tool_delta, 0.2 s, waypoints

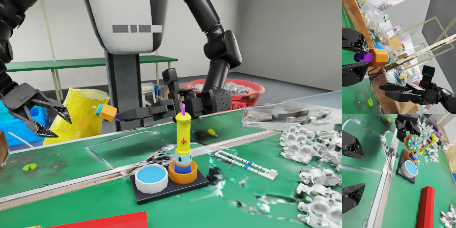R -319 242 553, 79 59 -15, -49 47 -74, 48. L -146 205 539, -85 -5 -52, -49 44 76, 18. Camera 366, -1 34 94, 100 2 0

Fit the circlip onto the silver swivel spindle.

R494507495494497501501 L500500500500500500484
